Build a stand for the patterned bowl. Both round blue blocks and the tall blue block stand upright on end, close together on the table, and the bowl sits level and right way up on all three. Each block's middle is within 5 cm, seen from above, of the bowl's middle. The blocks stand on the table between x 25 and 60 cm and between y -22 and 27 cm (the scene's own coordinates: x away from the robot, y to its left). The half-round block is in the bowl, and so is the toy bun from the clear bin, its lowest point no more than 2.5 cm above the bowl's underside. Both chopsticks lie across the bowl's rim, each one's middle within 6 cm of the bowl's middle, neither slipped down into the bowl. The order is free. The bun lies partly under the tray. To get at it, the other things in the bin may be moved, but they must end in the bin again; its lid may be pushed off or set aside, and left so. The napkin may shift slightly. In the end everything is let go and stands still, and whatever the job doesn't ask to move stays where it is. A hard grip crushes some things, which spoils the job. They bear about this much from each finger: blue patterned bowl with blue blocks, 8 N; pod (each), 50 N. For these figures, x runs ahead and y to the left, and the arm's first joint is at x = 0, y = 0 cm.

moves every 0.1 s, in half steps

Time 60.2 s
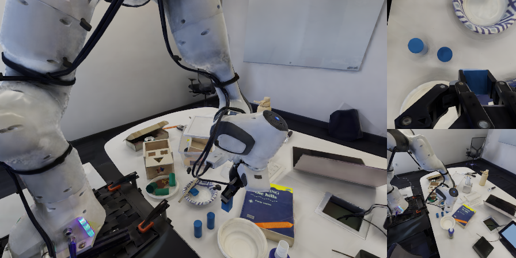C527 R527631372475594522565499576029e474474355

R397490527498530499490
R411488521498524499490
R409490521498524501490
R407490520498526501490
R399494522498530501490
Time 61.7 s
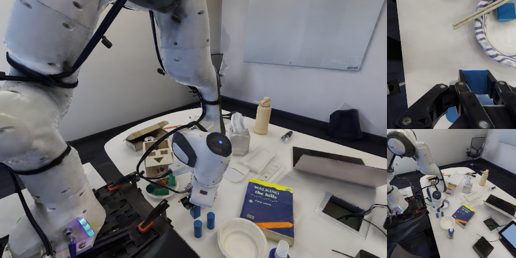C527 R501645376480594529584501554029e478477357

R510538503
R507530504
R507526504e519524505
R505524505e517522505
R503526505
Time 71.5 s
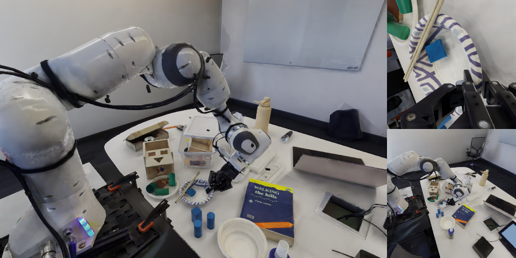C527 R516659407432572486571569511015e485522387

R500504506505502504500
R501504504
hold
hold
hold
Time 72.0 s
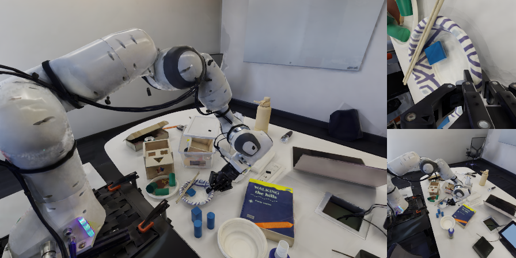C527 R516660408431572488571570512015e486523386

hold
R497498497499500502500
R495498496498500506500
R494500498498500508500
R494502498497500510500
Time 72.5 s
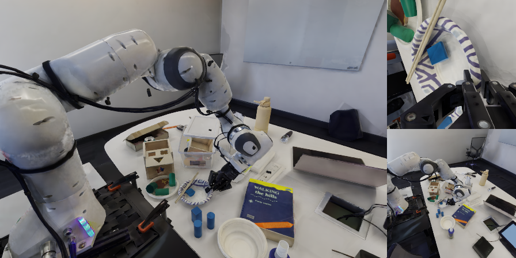C527 R515659408430570488569571512015e486524386

R497506497497500510500
R497506497497500510500
R497506497497500510500
R496506499495500509500
R500504500496500505500
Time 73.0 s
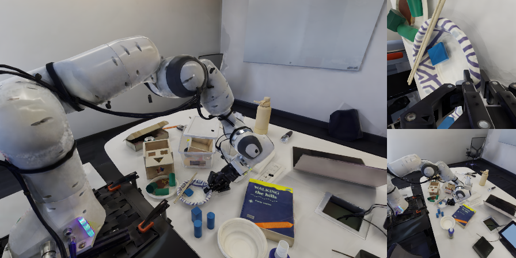C527 R513660408425565487563576512015e488528385

R502504499
R499496498
R493486496
R493478496
R490470497
R488460497
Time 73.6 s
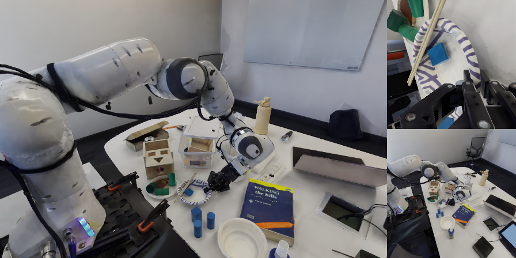C527 R513659408424564487563577513015e488529385

R487454494
R486458492
R484466491
R484474489
R484480489
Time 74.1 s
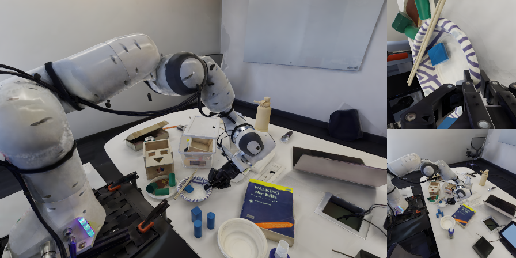C527 R513656409424564488563577513015e488526385

R484484489
R486486490
R487492488
R491500487
R497506489
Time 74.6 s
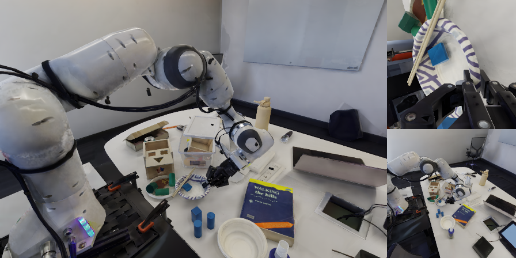C527 R511653408424564487562577512015e487523386

R500508492
R504508495
R504504499
R506502502
R503502503
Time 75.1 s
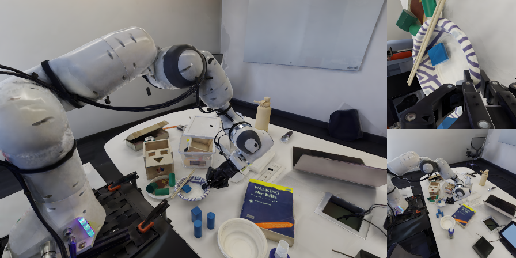C527 R511654407424564487563577511015e487522386

R503502503
R503502503
R503502503
R503502503
R504502501
R504502501
R504502501
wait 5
R498482499502500501500
R498462499502500499500
R500430494505498497500
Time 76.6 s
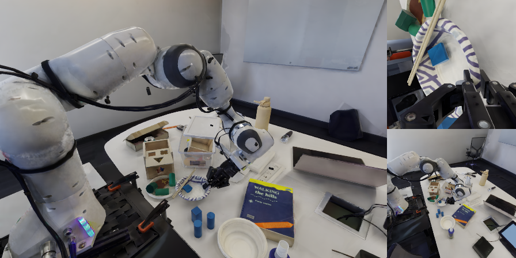C527 R512653408425565487564576511015e486522386

R499400489505494497500
R493374481504490499500
R484360475504486501500
R479356469505486504500
R476358466505484504500
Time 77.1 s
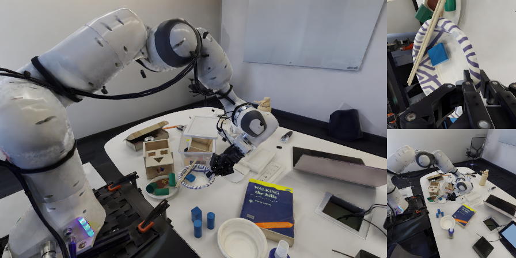C527 R516634406427567483565575514015e483508385

R475362462505484504500
R474366460505482504500
R476368452505480504500
R475372447505478504500
R480386430507472504500
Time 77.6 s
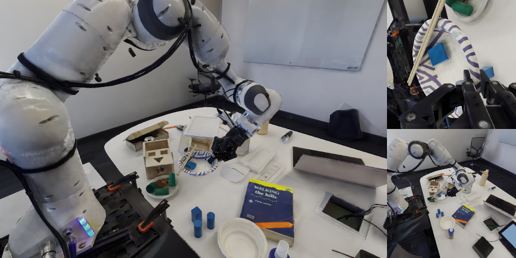C527 R517612400430567475563575521015e478494382

R482398416508466502500
R483440404507462504500
R482476400507458504500
R481498420507466506500
R482536439507472504500
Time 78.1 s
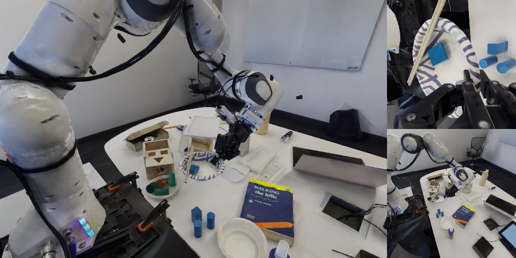C527 R518604385435566461557575533015e474486379

R484560452505474504500
R485558463506478502500
R487572472505482504500
R489584480505484504500
R492574485505486504500
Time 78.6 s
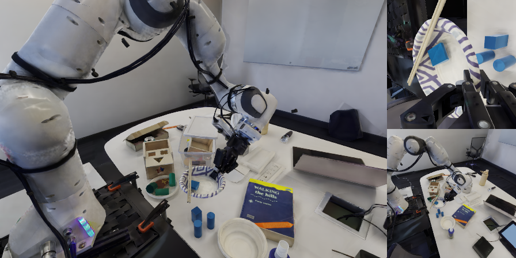C527 R518616379439566456554575538015e475490381

R491580489505488504500
R494578492506488502500
R497574497506490502500
R498552499505492504500
R499544502505492504500
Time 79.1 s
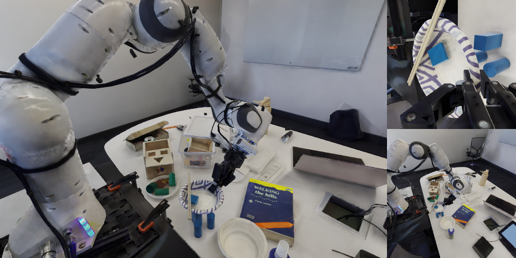C527 R517629377440565453552576539015e478497384

R501538504507492504500
R501538504508494502500
R501536504508494502500
R499532504507494504500
R498528506507494504500
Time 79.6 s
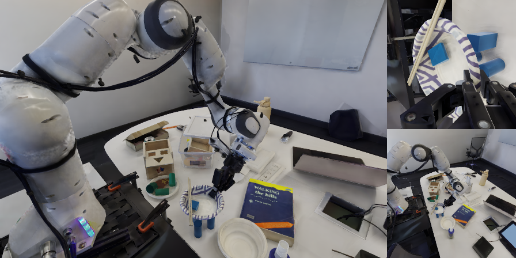C527 R517635377442566452552576540015e479501385

R498526506507496504500
R498526506507496504500
R498526506507496504500
R498520506510496503500
R498514506510496503500
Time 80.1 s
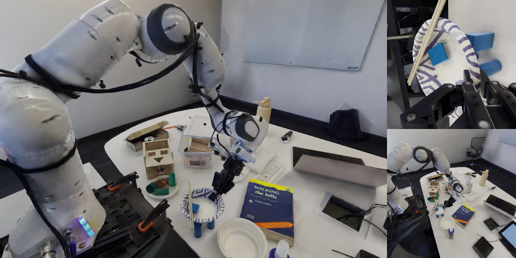C527 R517638377442565451551576541015e480503386

R498508506509498505500
R496506507509498505500
R496506507507498504500
R496506505507498504500
R496504505507500504500
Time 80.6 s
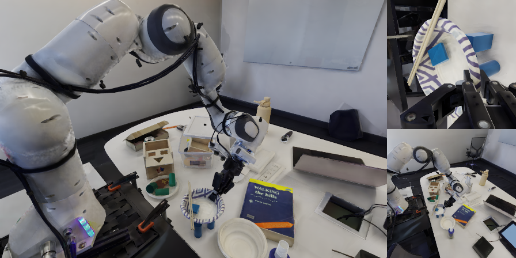C527 R517638377442566451550575542015e480503386

R497504503506500502500
R497502503
R497502503
R497500503
hold
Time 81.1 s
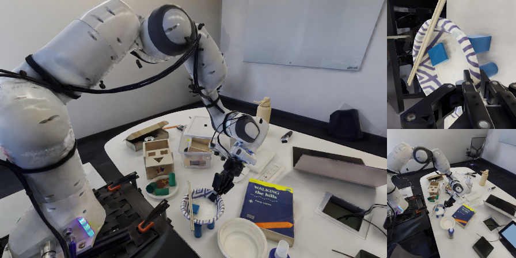C527 R517639378442566453550575544015e481503385

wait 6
R499506498
R499512498
R499518496
R497522495
R497522495
R499524496
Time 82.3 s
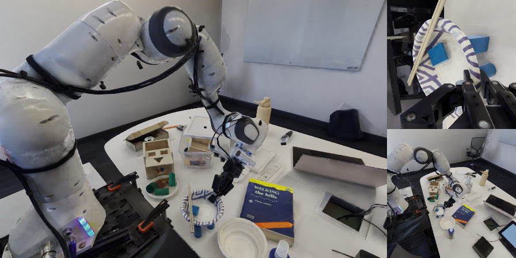C527 R517641377442567453550574544015e481504386

R501524498
R500520500
R502516501
R504512501
R506508502
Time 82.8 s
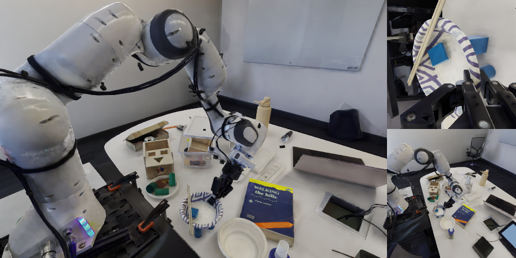C527 R516643377442567453550575544015e481506386

R506508502
R506508502
R506508502
R504506501
R504504501
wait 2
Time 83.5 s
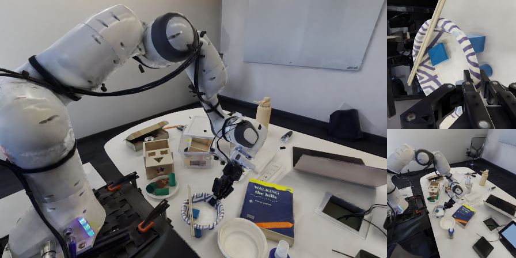C527 R517645377442567453550574544015e482507386

R498496499
R496496499
R496496499
R496496499
R496496499
R496496499
R496496499500500500512
R498496499500500500512
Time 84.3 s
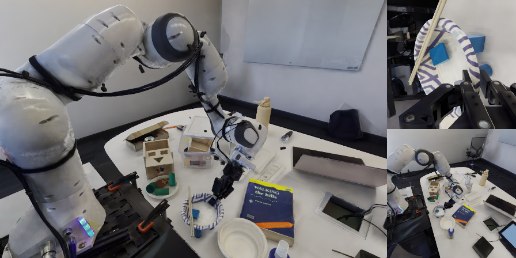C527 R517645377442567453550575544023e482507386

R498496499500500500509
R498496499
R498496499
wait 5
R512482510
R521466520
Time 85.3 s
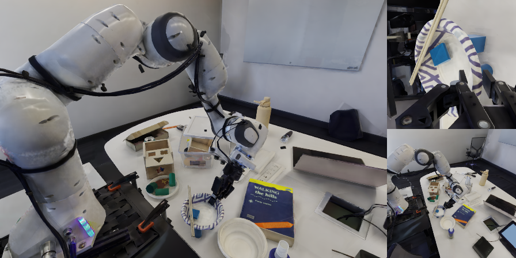C527 R517643378442566453550575544028e482506386

R533454530
R543446539502498501500
R529450566531480507500
R511456588559464512500
R489462607583448517500
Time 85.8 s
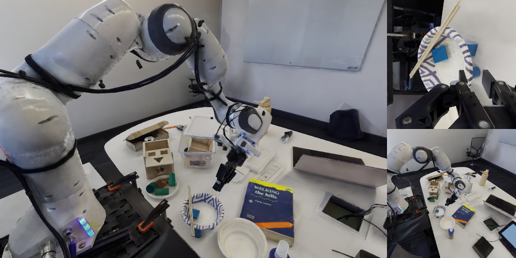C527 R521634389443571459541568561028e480501384

R477466614596440514500
R466468615599434509500
R460472615600432505500
R454478620598428500500
R453484624595426495500
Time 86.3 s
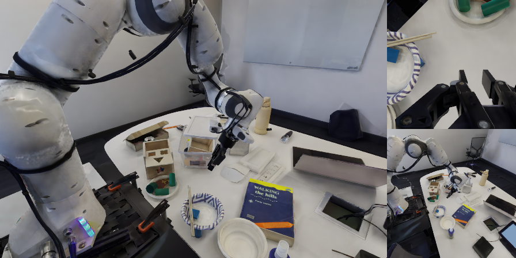C527 R516628415450585486502517599028e477488376

R453492626591426488500
R457498627586428482500
R459504626585428478500
R461506626585426472500
R464506623584424465500
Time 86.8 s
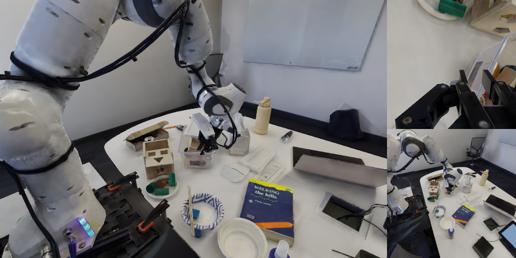C527 R507627442459590516455465582028e477483371

R467506619582424460500
R470510614581424454500
R475516611580426450500
R478520610578428443500
R480522611577430438500
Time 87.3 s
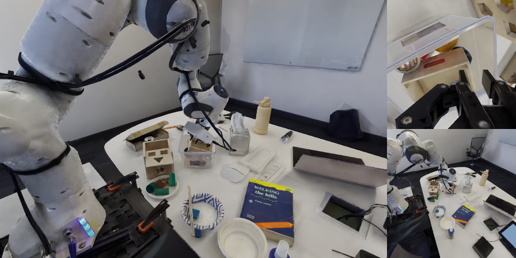C527 R500625465471585544413457525028e483487365

R490522580556452455500
R499522548534474474500
R511522522516490488500
R516516511508496492500
R516512511504500493500
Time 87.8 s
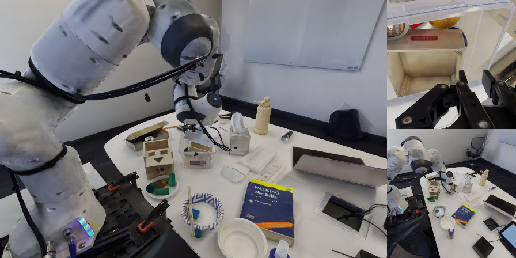C527 R498626471473579555406466503028e490496360

R516510511504500495500
R512510510
R508510508
R507508506
R503506503
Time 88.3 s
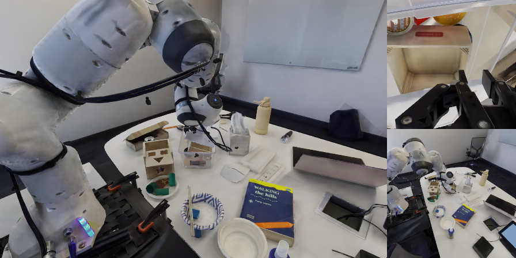C527 R499627473475579556405468503028e491498361

hold
hold
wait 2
R495516505
R489532511
R488534513
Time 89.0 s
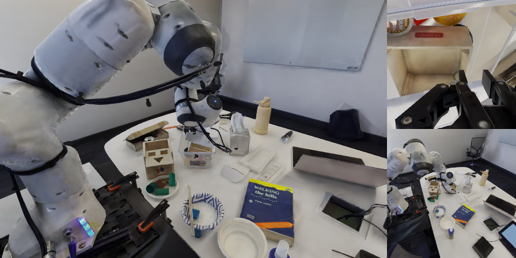C527 R499629473474579556406467503028e492499361

R487540517
R491540518
R493538517
R496532513
R497528512
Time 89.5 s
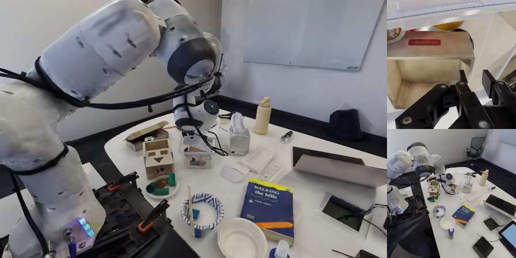C527 R496634476474579556406467503028e493504364

R499526510
R497524510
R497524510
R497524510
R498520508
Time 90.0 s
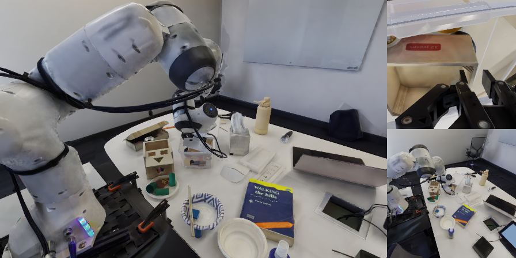C527 R495638477474579556406467503028e493507366

R501514504
R501510502
R502508501
R502506501
R502506501
R500506500
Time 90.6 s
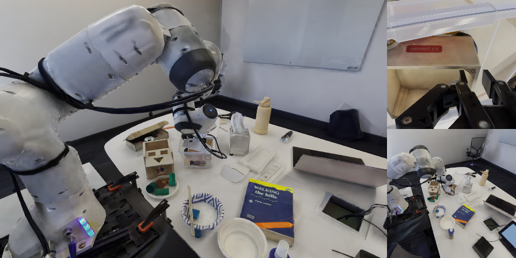C527 R495639478475579556406467503028e494508367

hold
hold
hold
hold
hold
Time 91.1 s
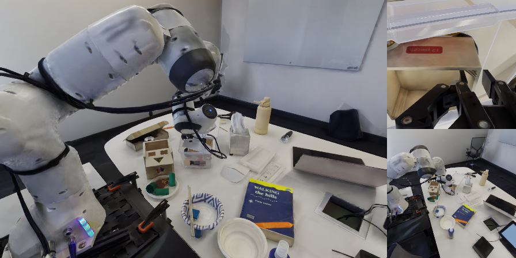C527 R495640478475579556405468503028e493508367

R500498500500502500472
R500498500500502500472
R500498500500500500476
R498498499500500500486
R498498499500500500495
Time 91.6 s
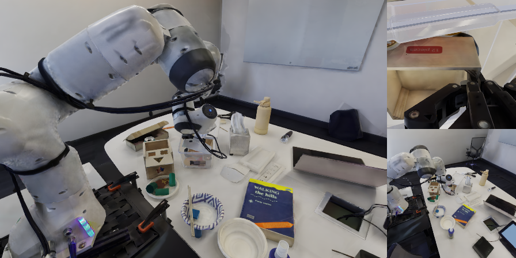C527 R496640478475579556405468503006e493508367

R498498499500500500495
R498498499500500500495
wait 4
R494496500494500492495
R487494501488500484495
R482490499484500477495
R477486494479500471495
R478480488477500471495
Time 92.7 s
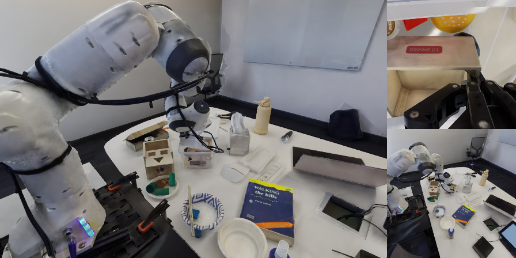C527 R494640480484584551402479504006e487505376

R480478482476498473495
R483478479476498475495
R486476475476498475495
R490480475482500483495
R494482476488502490495
